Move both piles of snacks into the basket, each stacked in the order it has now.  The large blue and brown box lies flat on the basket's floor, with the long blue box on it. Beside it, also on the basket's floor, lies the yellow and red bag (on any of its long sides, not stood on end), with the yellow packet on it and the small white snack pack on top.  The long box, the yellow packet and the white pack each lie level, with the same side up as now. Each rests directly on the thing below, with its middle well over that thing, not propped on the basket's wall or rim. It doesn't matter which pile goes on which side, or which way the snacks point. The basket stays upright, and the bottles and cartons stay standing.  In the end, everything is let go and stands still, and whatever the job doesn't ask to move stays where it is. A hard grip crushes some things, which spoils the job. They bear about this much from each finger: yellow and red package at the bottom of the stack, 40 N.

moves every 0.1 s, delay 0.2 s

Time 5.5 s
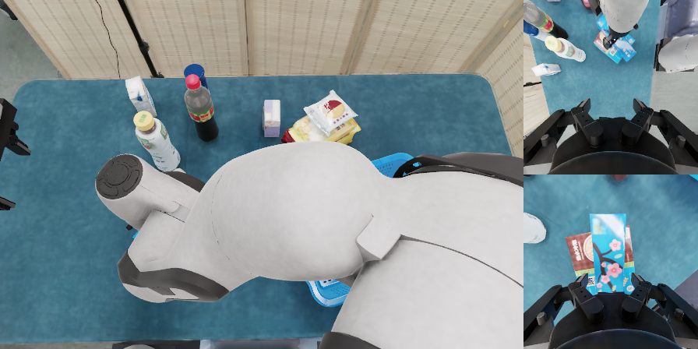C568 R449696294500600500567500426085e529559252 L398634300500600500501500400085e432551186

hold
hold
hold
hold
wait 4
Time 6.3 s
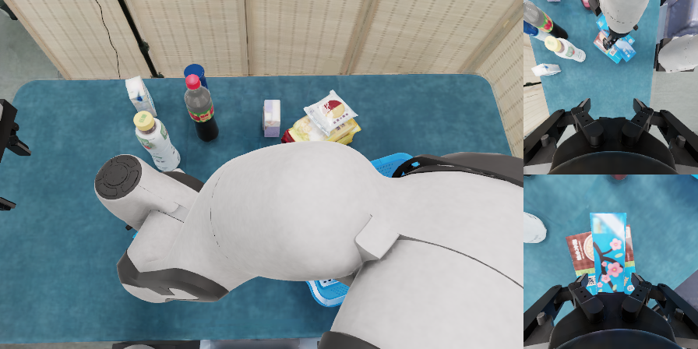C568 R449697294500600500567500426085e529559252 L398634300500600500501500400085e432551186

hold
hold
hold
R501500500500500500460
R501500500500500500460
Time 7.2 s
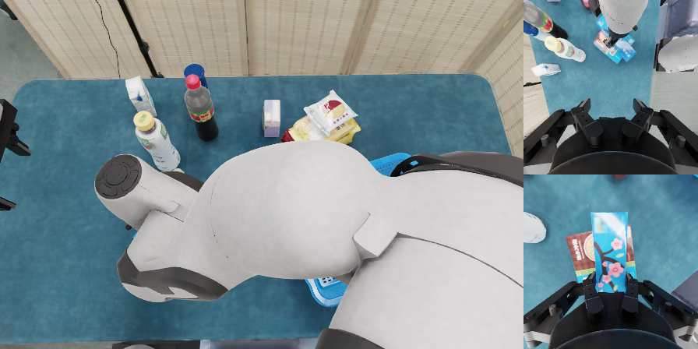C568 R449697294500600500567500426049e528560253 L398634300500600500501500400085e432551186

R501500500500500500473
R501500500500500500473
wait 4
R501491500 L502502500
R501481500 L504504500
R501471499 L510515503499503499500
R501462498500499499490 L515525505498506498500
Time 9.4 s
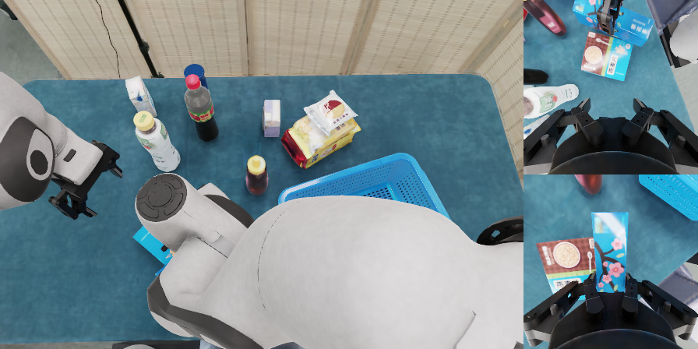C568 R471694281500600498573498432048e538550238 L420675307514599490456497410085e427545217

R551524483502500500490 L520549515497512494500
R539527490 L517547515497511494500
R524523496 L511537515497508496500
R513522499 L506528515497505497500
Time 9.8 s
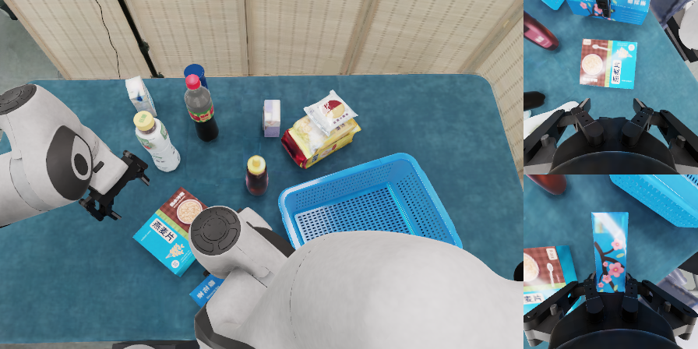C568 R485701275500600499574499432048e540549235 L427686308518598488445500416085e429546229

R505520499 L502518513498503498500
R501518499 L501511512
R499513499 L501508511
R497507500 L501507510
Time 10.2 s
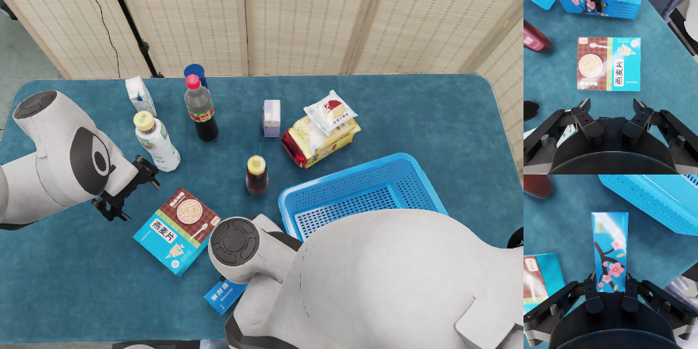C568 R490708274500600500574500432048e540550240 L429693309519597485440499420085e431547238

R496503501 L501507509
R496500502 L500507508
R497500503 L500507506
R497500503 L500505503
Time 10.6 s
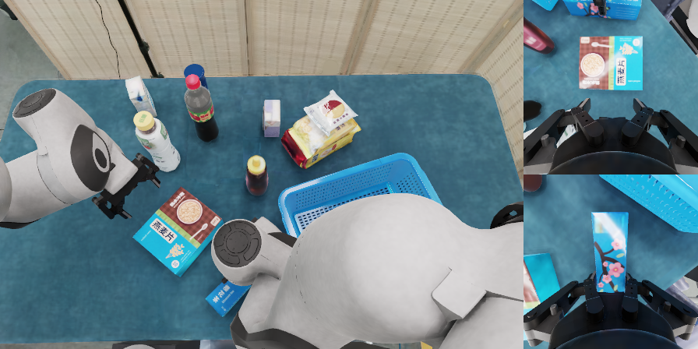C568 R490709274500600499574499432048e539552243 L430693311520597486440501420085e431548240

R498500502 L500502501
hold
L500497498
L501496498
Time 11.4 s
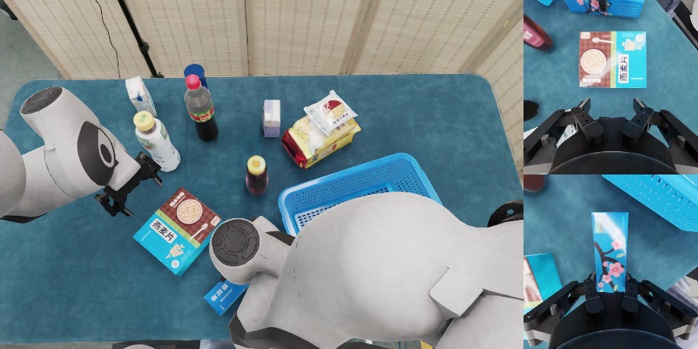C568 R489709274500600500573500432048e538552243 L429696312520597484440499420085e432549243

L500496498
L500496499
L500497498
L499498498
L499500498
L499501497
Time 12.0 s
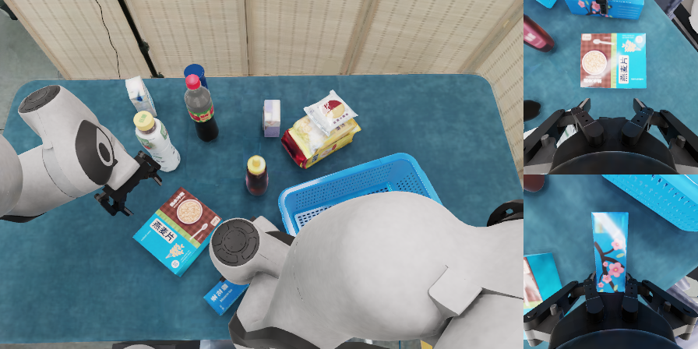C568 R489709274500600500573500432048e538552243 L430695313521597484440500420085e432549243

L500502497
L500501497
hold
hold
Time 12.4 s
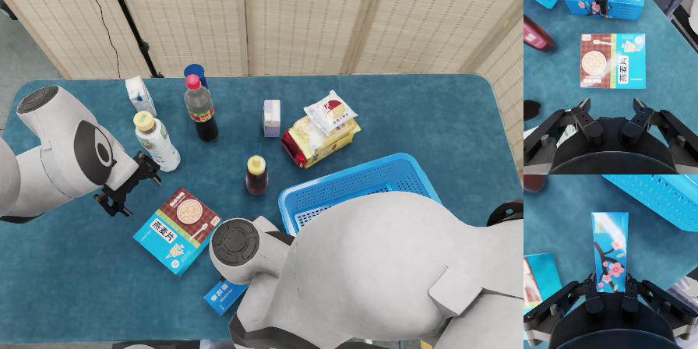C568 R489709274500600500573500432048e538552243 L430694312521596484440500420085e432549242

hold
hold
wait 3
R500500500500500500525 L499501501500500501493
R500500500500500500525 L499501501500500501493
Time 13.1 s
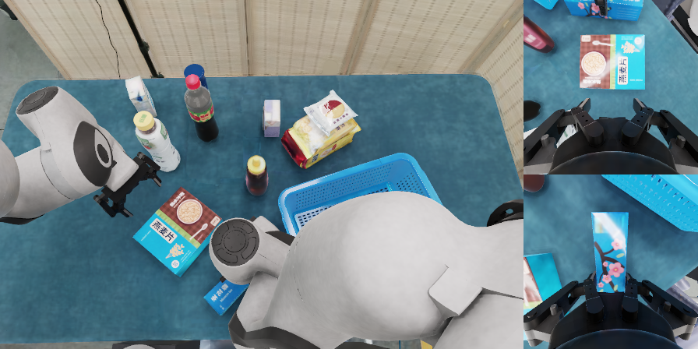C568 R489709274500600500573499432048e538552243 L430694312521596484440500420085e432548242

R500500500500500500525 L500501501500500501494
R500500500500500500516
hold
hold
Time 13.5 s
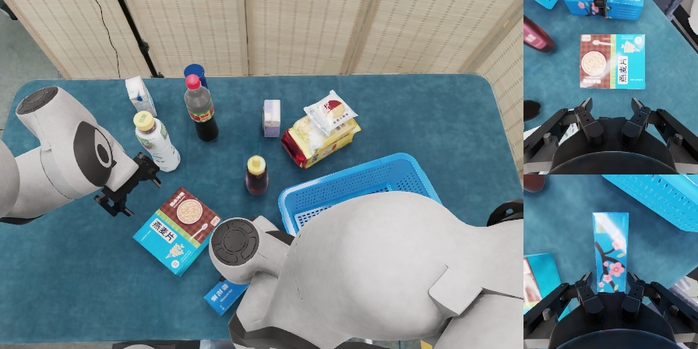C568 R489709274500600500573500432072e538552243 L430694312521597484440500420078e432548242

hold
hold
hold
hold
hold
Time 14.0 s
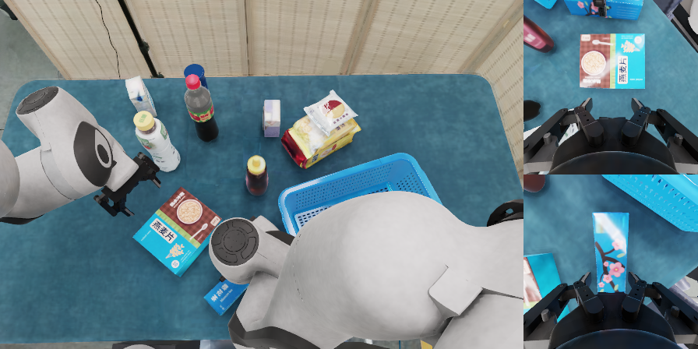C568 R489709274500600500573500432073e538552243 L429694312521597484440500420078e432548242

hold
R501488500
R501476500
R500464501500502501500 L499499500
R501453504502503501500 L499496500
R501456506503508501500 L498491500
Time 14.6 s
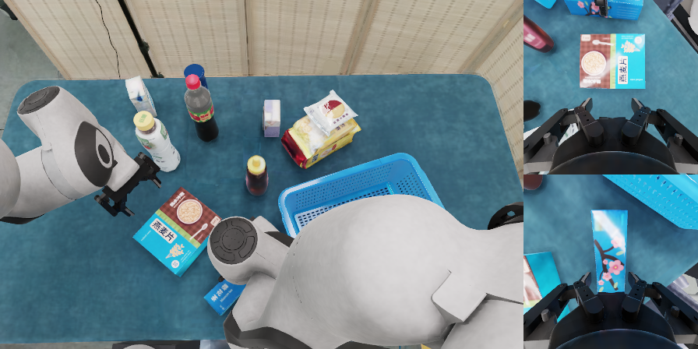C568 R488708273500600498572498431073e539551241 L430694312520597484440500420078e432548242

R501463506503513501500 L498487500
R496472507502521502500 L499485500
R491479507501528502500 L500485499
R485482508500534503500 L500487498
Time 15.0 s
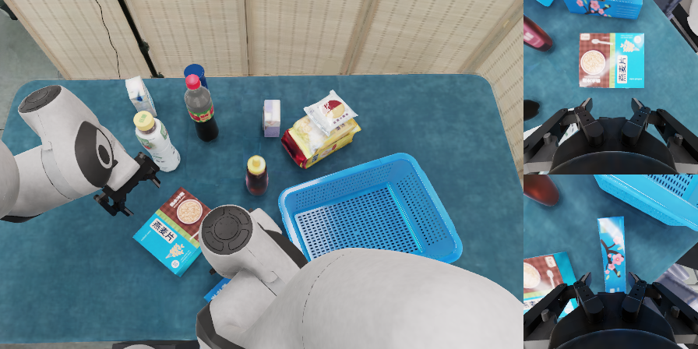C568 R486696276499600499564500423073e542547229 L429693312519597484440499420078e432548241

R481483508501538504500 L500489497
R481483509502539505500 L499491497
R482483508502540505500 L498492497
R484486509502540506500 L498493497
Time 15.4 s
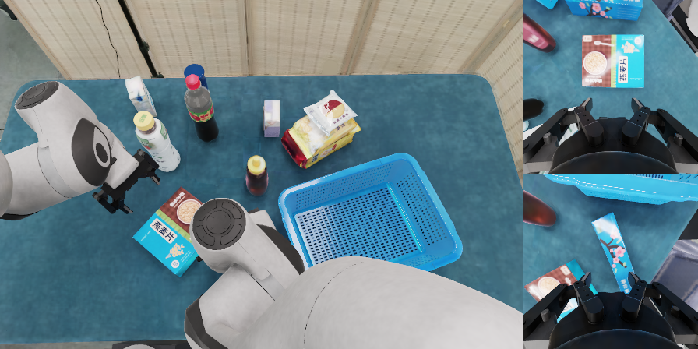C568 R482693278496600501538502407073e543547226 L429692313519597485440499420078e431548240

R485488510503540506500 L498493497
R485492510502540506500 L499493497
R486496510501539507500 L499493497
R485500510500538507500 L499494498
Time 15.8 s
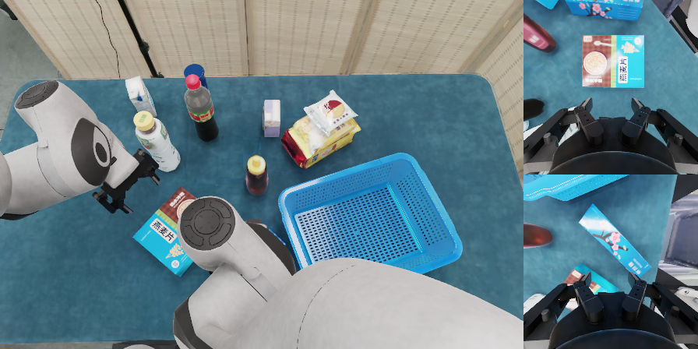C568 R476690279493600504497504400073e543547226 L430691313519597485440499420078e431548239

R485504511499536507500 L500496499
R485509509498531506500 L500500500
R485512508498525506500 L500503500
R487517506498518505500 L500512500
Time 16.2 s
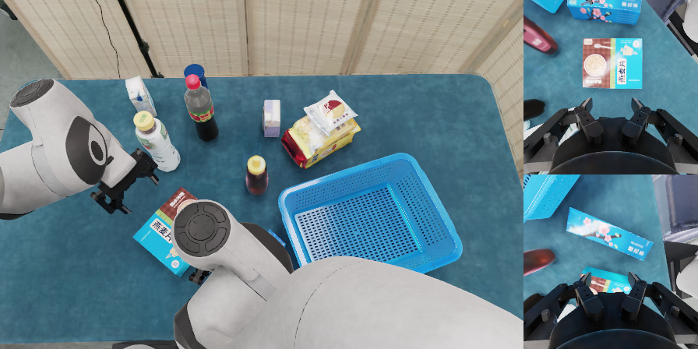C568 R472689282490599509459504409073e542547227 L430690312520597484440500420078e431547238

R490521505498512504500 L500520500
R493517504498507503500 L500520500
R494513502498504503500 L500519501
R493507501498502503500 L500517503
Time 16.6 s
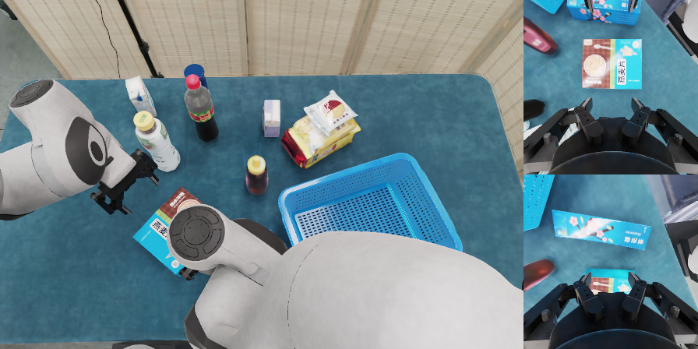C568 R470692283489599511442503418073e541548233 L430690311520597484440499420078e431547238

R494503501 L501514504
R494501501 L501513505
R495501501 L502512505
R496501500 L501512504
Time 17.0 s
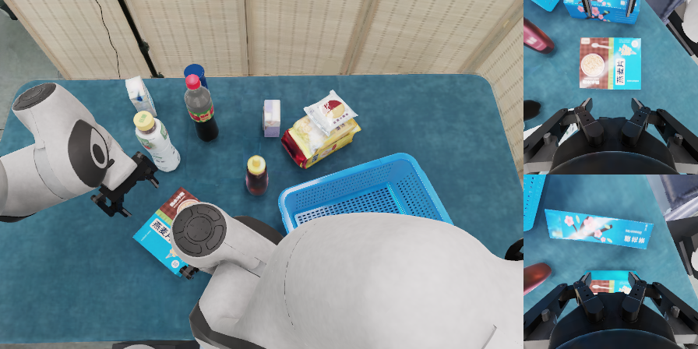C568 R469694283489599510440501420073e540549237 L429692311520597484441498420078e431548239

R497502500 L501509503
R498502500 L501505503
L501501503
L501497504
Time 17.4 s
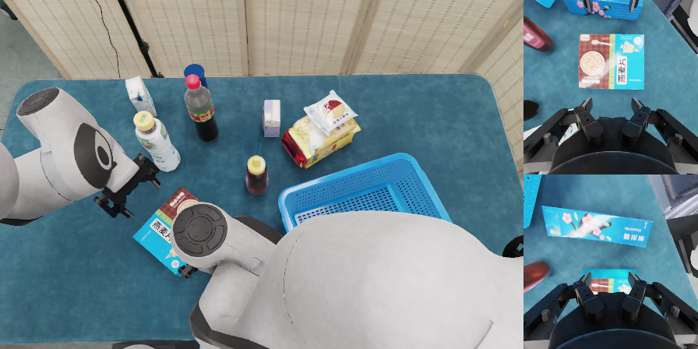C568 R468694283487599510440500420073e540550237 L429695311520597484441499420078e432548242

L500496504
L500497502
L500498500
L500498498
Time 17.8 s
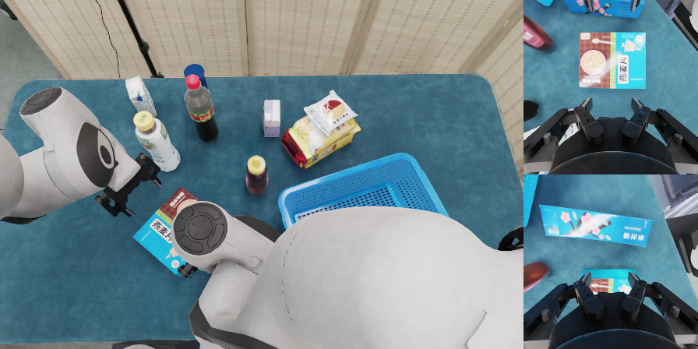C568 R468695284487599509440500420073e540550238 L430695312520597484440499420078e432549243

L500499498
L500499498
L500499498
L500499498
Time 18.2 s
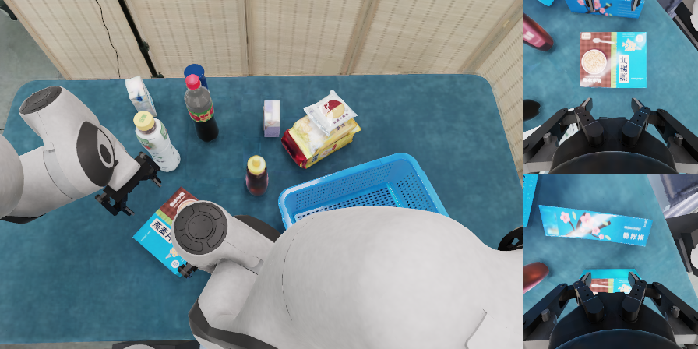C568 R468695284487599509440499420073e540550238 L430695313520597485440500420078e432549243

hold
hold
hold
hold
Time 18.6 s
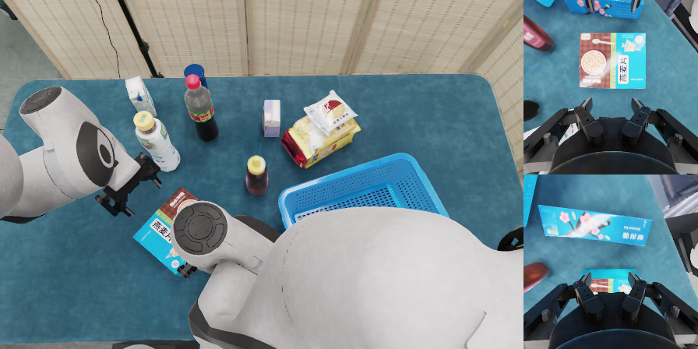C568 R468695283487599509440499420073e540550238 L430695312520597484440499420078e432549243

R501504499500499499505 L500504500
R501510498500500499505 L501509499
R501515498 L501515499500501500500
R500520498 L500520499
R499523498 L499524499
R498524498 L498527500
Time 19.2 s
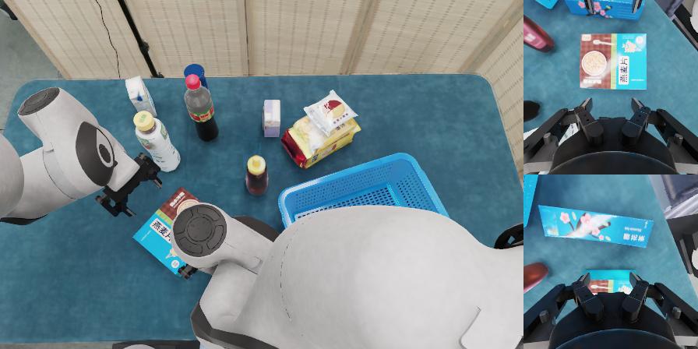C568 R469696283488599509440500420078e539551240 L430696312522596484440500420078e432549244

R497524499e480512517 L498527501
R497524500e478512514 L498527502
R496523500 L497526503
R496522500 L497525504
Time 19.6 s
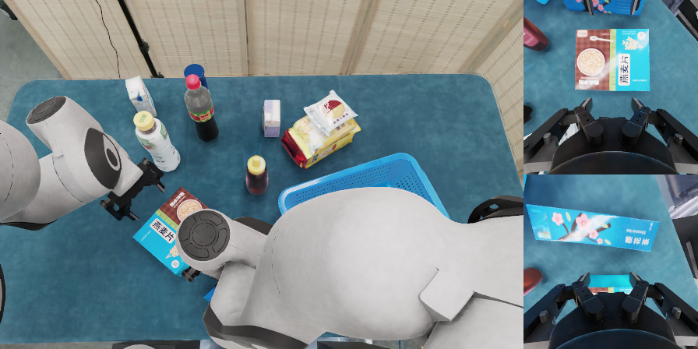C568 R469702283488599509440500420078e536553243 L430701311522596484440500420078e433551248

R496516501 L497520505
R497511502e488507506 L497515505
R497506502e492504503 L498510505
R497504501 L498507505
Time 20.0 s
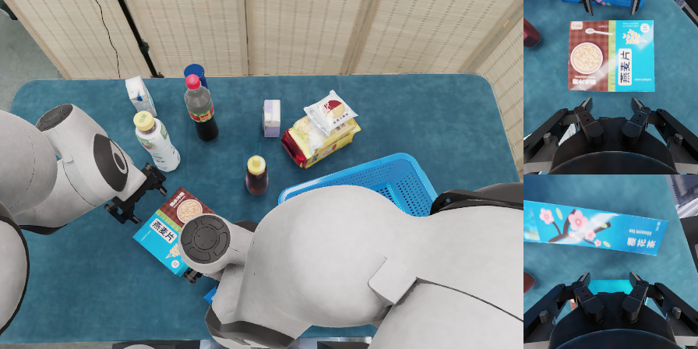C568 R469707282488599509440500420078e531555245 L430706311522596483440500420078e434553252

R497502500 L498506505
R497502501 L498505504
R498502501 L499505502
R499503501 L499503501
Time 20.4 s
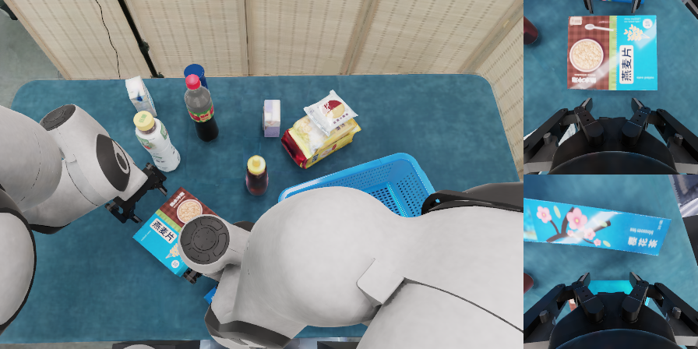C568 R469707282488599509440500420078e530556245 L430707311521596484440500420078e435553254

R499503500
R499502499
hold
hold
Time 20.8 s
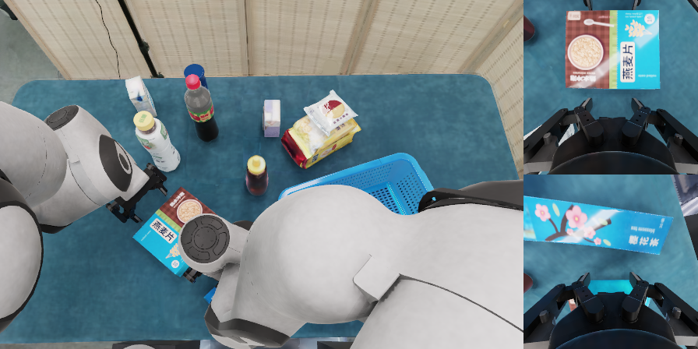C568 R468708283488599509440500420078e529556246 L430708312520597484440499420078e435554255

hold
hold
hold
hold
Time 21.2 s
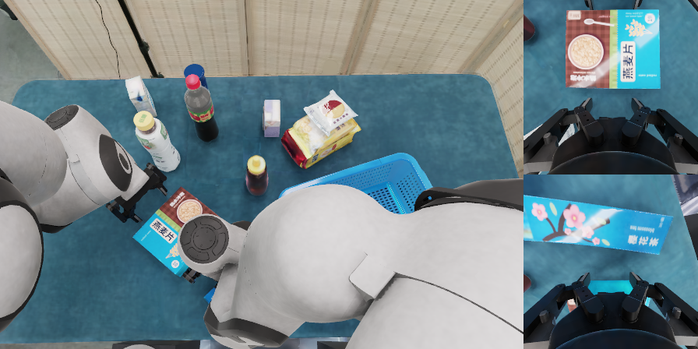C568 R468708283488599509440500420078e529556246 L430708312520597484440499420078e435554255

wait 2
R497499503 L504499496
R493499506 L507499494
R492499508 L509499492
R492501507e492503498 L510499491
R492503506500501500500e490504498 L511499489500501499500
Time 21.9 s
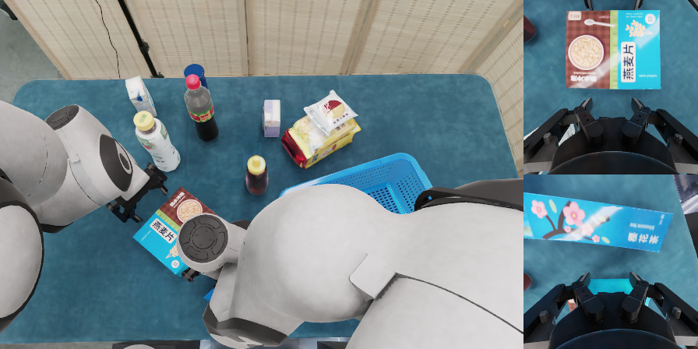C568 R467707284487599510440500420078e528556246 L430708312520597484439499420078e435554255

R492504506 L511499487
R490504507502498501500 L512498486499500498500
R490504510502498502500 L513497485498500497500
R486504515504498504500 L518497482497500495500
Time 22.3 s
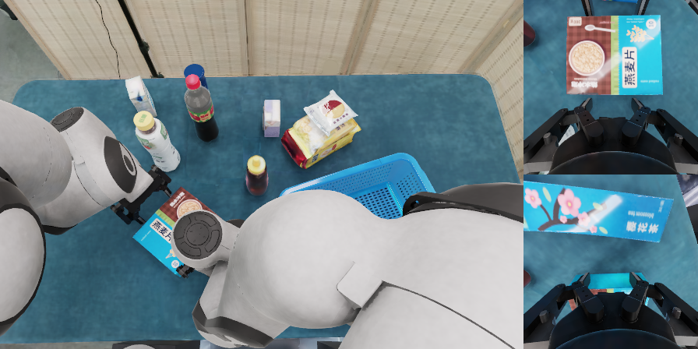C568 R464707285487599510438500422078e527557245 L433709311521596483439499421078e436554255

R480504519505498506500 L523497477495500493500
R477493521506498507500 L526490475494500493500
R475483523506499508500e495501496 L529483472493500492500
R478468522505497507500 L532470471493499493500
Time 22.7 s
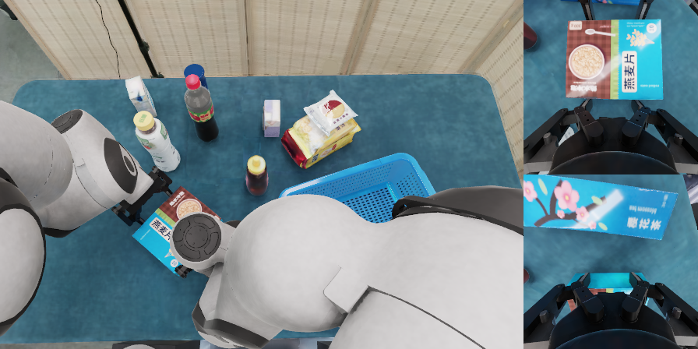C568 R463708286485598512438500421078e525557244 L433709310523596483439501421078e435554255

R482454521505495507500 L534458469493498493500
R489434518505492507500 L540441464492494494500
R495416515505488507500 L544429458492491495500
R505408511506485507500 L552427453493487495500
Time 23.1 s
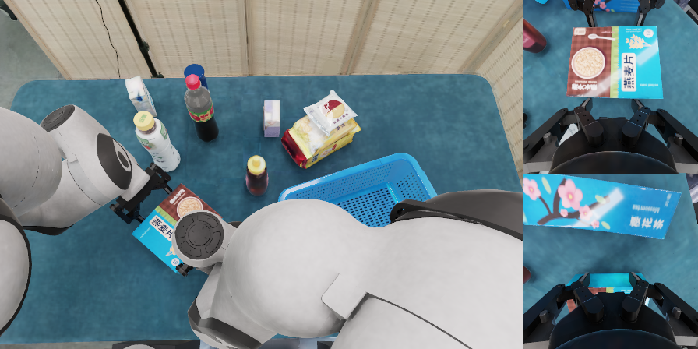C568 R464706287485598511439499421078e529555241 L434703311526595484441503420078e434551248

R511407509508482507500 L558431449493485496500
R523417504509479507500 L570441444494482497500
R531426500509478507500 L580451441493480498500
R541439497508475507500 L591464438494477500500
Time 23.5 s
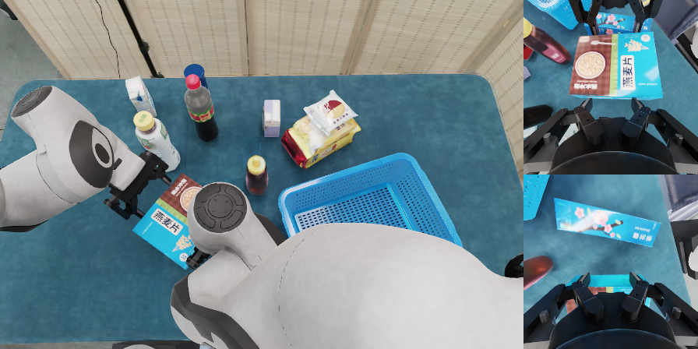C568 R472690288482598506448496415078e541548232 L440685309530594487449504414078e431546231

R547447495508474507500 L599471438494476500500
R548454496508474509500 L604479442495475500500
R546459497508474512500 L605484446495475500500
R535464503508477513500 L596489458496478501500
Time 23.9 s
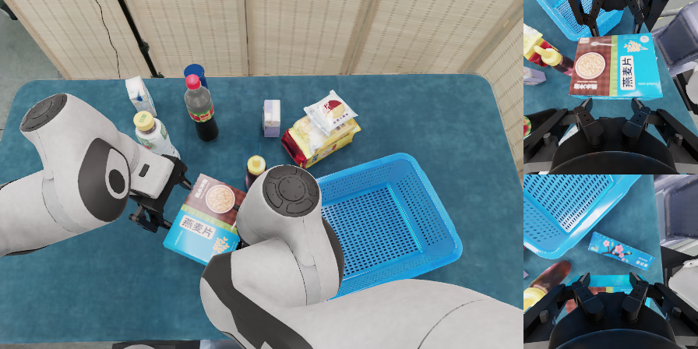C568 R494680287480598503467496406078e556545214 L458674301531595493468504405078e431545211

R524467508507479513500e535509464 L588492469496480501500
R521470516507481513500e524507475 L586494480496481501500
R523472521506481512500 L589496488496481501500
R532473520504479512500 L600495489496480501500
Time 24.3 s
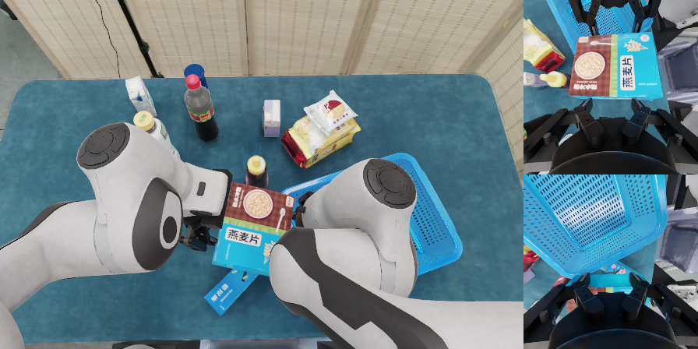C568 R515679288472596500487496401078e568546204 L478672294528596500488503401078e432546202

R542473518503477512500 L611495490495479501500
R548474515501476511500 L619495489494478500500
R551477512500475510500 L623496489495477500500
R544485509499477509500 L618499492495479499500
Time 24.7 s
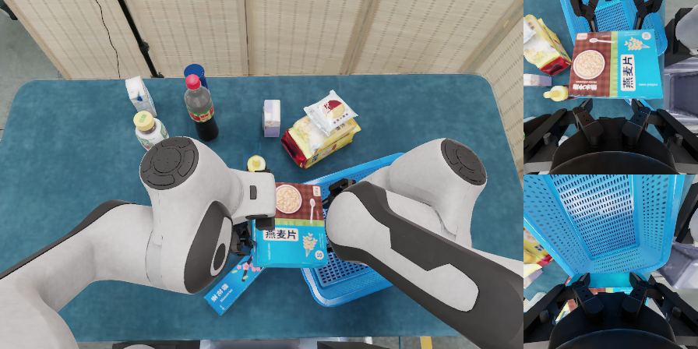C568 R533677294464593497505499400078e571547204 L496671293523597506507504400078e437546204

R537494507497478508500 L612503496496482498500
R523504505496482506500 L595507500496486496500
R513511503495485505500 L583510504497490495500
R501516501495489503500 L565513504497493495500
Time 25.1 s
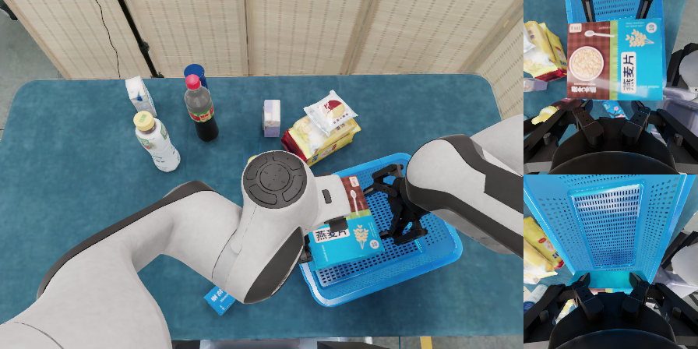C568 R555673299458590493523503403078e573547207 L518671291516598508526503404078e444546214

R492518498495491503500 L550514504498495496500
R483524496495494503500 L539519504499497496500
R478528495496496504500 L533524504501498496500
R477533494497497504500 L530527503501499495500
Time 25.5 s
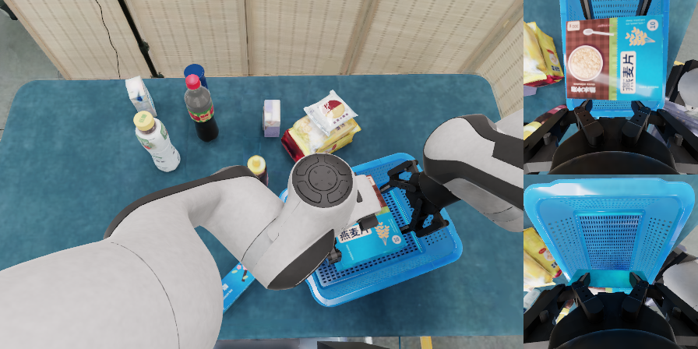C568 R565679302460591488531501405078e570546220 L528678291514599505533500406078e449547228

R478535493497497504500 L529529502501499495500
R477535492497497504500 L529530502501499495500
R477534492497497504500 L529530501501499495500
R478532492497497504500 L529529501501499494500
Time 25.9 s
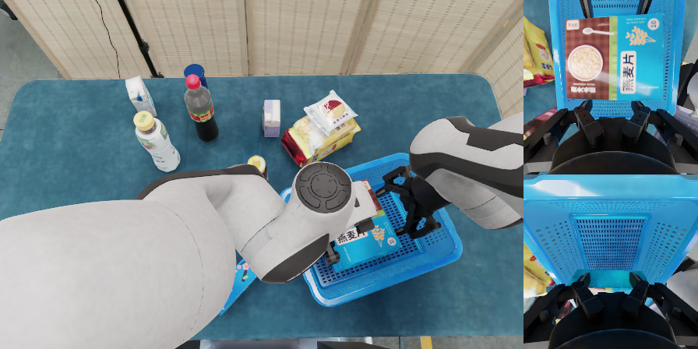C568 R565688303460591488531501405078e567546229 L528686291513599505533500406078e451549237

R478531493497497504500 L530528502501499494500
R478530494497497505500 L530526502502499495500
R478530494497496505500 L530526503502499495500
R478527494498496505500 L530523503502499495500
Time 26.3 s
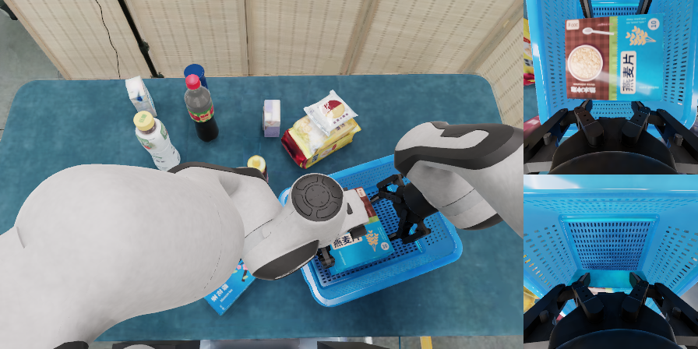C568 R565697302461591488531501405078e561549241 L528697291513599504533499406078e454553246

R478524494498497504500 L529520503502499495500
R477520494498497505500 L529516503502499495500
R477517494498497505500 L528514504502499495500
R483511495499497503500 L522508501502499497500
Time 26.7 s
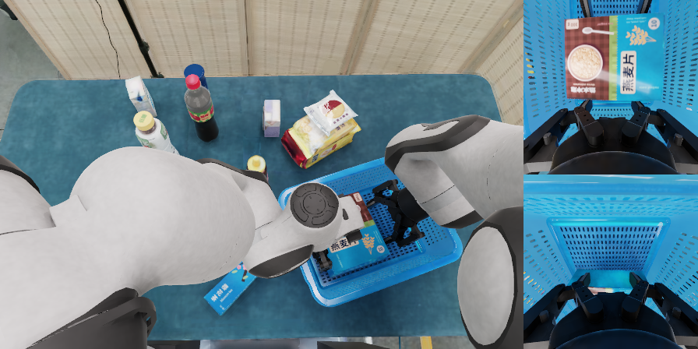C568 R565705302461591487532500405078e556552250 L528705291513599504533499406078e458557252

R488506495499498501500 L514504497501499499500
R499504499500498499500 L503503494500499502500
R510503502501498497500 L492502490499499504500
R511501501 L490501490499499504500
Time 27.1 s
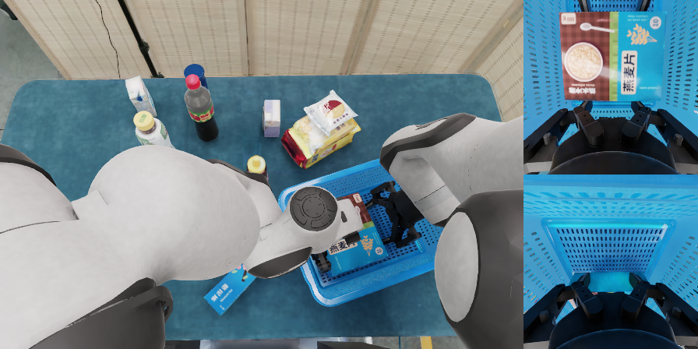C568 R565708302463592487533500405078e554554253 L528707290513599504533499406078e460558253

R511499501 L489499490500499504500
R505498497 L493496492
R501497495 L496494494
R500497494498498501500 L497494494
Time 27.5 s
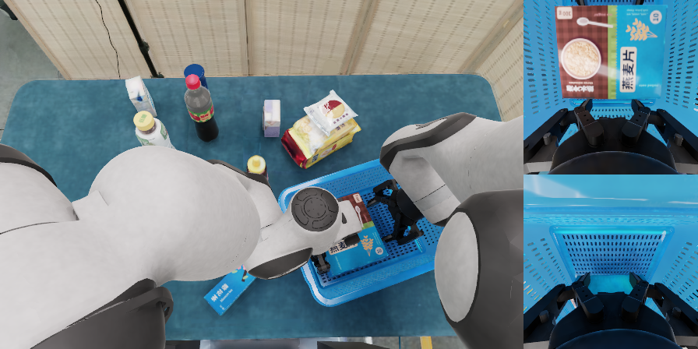C568 R568708304465593489532501405078e554554253 L528708289512599503533499406078e460558253

R499497494 L496494495
R499497494 L496494495
R499497494 L496494496
R499497494 L495495496
